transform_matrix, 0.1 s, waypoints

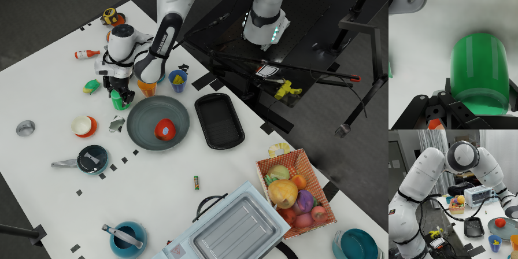R 650 -252 46, 28 -9 -95, -7 99 -12, 65. Camera 968 416 1081, -35 -29 -89, -63 77 0
matrix: -0.957 -0.067 0.284 0.650 -0.097 0.991 -0.093 -0.252 -0.275 -0.117 -0.954 0.046; gripper: 0.065

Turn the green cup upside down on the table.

matrix: -0.955 -0.065 0.289 0.653 -0.097 0.991 -0.095 -0.252 -0.280 -0.118 -0.953 0.043; gripper: 0.086
